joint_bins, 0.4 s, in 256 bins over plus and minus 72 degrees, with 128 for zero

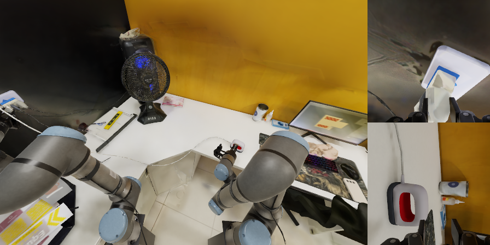R joints -44 -108 -155 22 23 -32, 497 -336 145, 80 -50 -34, 29 -18 94, 37. L joints -2 -107 -100 21 30 -110, 388 910 482, 88 46 -6, -15 39 91, 29. Camera -73 11 965, 69 3 -73, 6 -100 2

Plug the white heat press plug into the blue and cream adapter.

128 128 128 128 128 128 106 128 127 129 126 127 132 0
